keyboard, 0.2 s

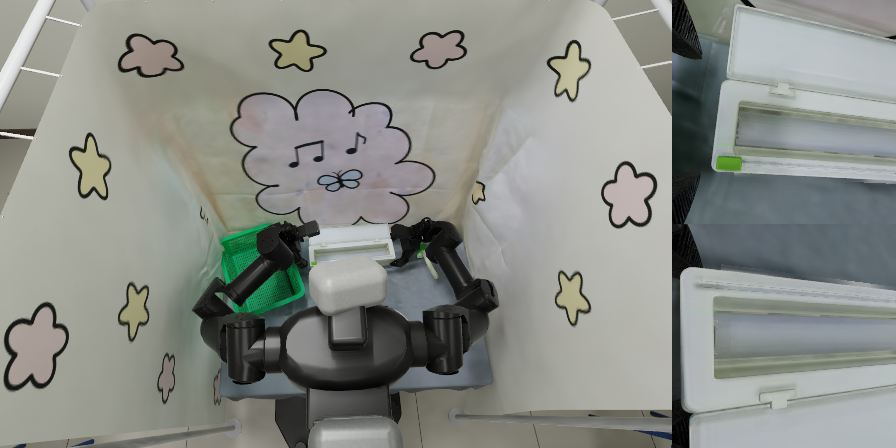R 236 1430 589, -50 86 -4, -9 0 100, 89. L -103 1358 563, 33 94 9, 21 2 -98, 92. Camera 1447, 1 89 45, 100 -1 0

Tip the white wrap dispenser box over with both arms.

R> d1 x25 L> d3 f12 w2
